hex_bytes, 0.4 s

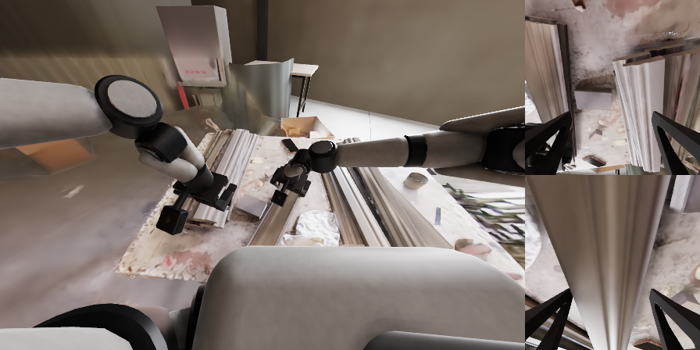R 106 452 358, 9 98 16, -87 0 50, 85. L -129 326 223, 5 99 14, -93 -1 35, 89. Base. Camera 510, 0 72 70, 100 0 0

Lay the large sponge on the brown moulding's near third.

7D781C6E57EC7F67F60BA800800800800800800008800800800
